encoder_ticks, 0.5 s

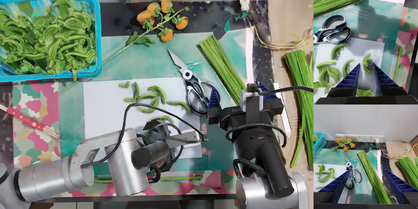R joints 24 -12 7 -135 -12 49 -92, 341 -217 99, 80 12 -59, 14 -99 -1, 103. L joints -30 20 -61 -111 26 79 91, 211 -67 13, 9 -39 -92, -97 -24 0, 42. Camera 252 -32 1020, 5 0 -100, 0 -100 0
2317,1912,2131,511,1911,2610,996,103,1711,2277,1357,783,2343,2948,3078,42

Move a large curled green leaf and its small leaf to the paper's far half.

2317,1912,2131,511,1911,2610,996,103,1713,2280,1356,779,2340,2943,3077,0
